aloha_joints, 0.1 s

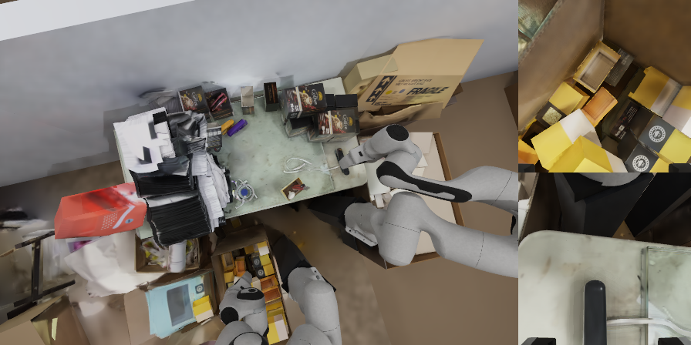R joints -154 53 94 -168 -59 121 -106, 216 -357 130, -8 25 -96, 49 85 18, 58. L joints 48 31 0 -161 -2 192 92, 213 450 -22, -1 0 -100, 5 -100 0, 74. Camera 448 41 1137, 6 -7 -100, -74 -68 1
[0.838, 0.533, -0.005, -2.817, -0.034, 3.345, 1.599, 0.95, -2.693, 0.931, 1.644, -2.924, -1.026, 2.117, -1.843, 0.74]

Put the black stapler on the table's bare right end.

[0.838, 0.533, -0.005, -2.817, -0.034, 3.345, 1.599, 0.94, -2.509, 0.860, 1.498, -2.866, -1.108, 2.223, -1.759, 0.74]
